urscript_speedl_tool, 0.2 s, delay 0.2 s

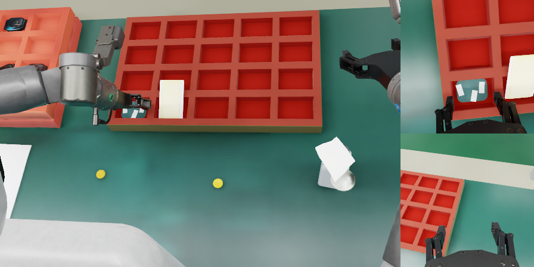R 174 650 437, -13 57 81, 99 -1 16, 72. L -288 824 471, 3 94 34, 100 0 -8, 66. Camera 874, -15 89 43, 99 16 0

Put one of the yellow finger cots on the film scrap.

speedl(in_tool([0.000, 0.000, 0.000, 0.00, 0.00, 0.00]), a=5) # right
rq_move(0) # right
speedl(in_tool([0.020, 0.003, -0.056, 0.00, 0.00, 0.00]), a=5) # left
rq_move(18) # left
